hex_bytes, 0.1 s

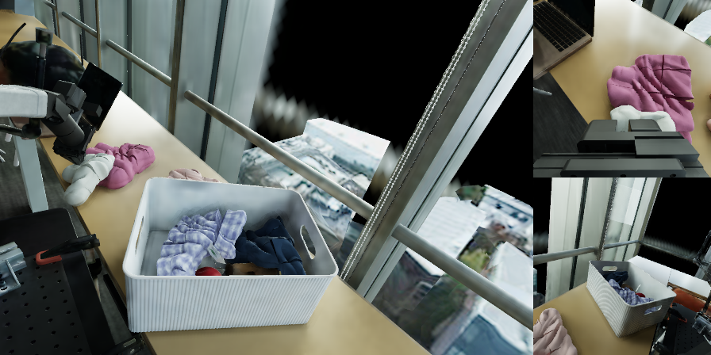R -445 497 743, 0 79 61, 100 0 0, 0. Camera 537, 12 48 87, 97 -23 0

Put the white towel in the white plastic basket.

7FC8007FC800800800FFF
